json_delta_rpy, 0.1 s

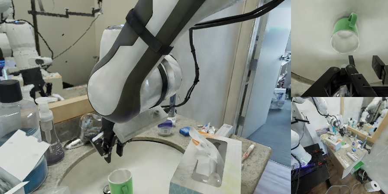R 631 166 49, 18 -5 -98, -2 100 -5, 36. Camera 242 426 386, 68 -65 -33, -68 -73 4

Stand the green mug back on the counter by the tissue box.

{"arm": {"position": {"x": -0.3, "y": -0.2, "z": -3.1}, "rotation": {"roll": 0.0, "pitch": 0.5, "yaw": 0.0}}}
